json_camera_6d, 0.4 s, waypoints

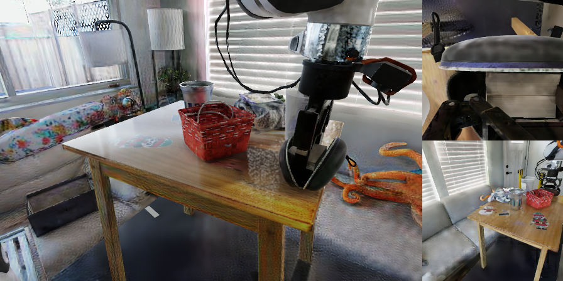R 173 28 453, -5 90 42, -56 33 -76, 75. Camera 248, -2 -92 -39
{"arm": {"position": [0.173, 0.028, 0.453], "rotation": [0.826, 0.276, -0.492, -0.561, 0.326, -0.761], "gripper": 0.075}}

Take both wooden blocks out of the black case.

{"arm": {"position": [0.177, -0.007, 0.436], "rotation": [0.803, 0.467, -0.369, -0.548, 0.338, -0.765], "gripper": 0.036}}
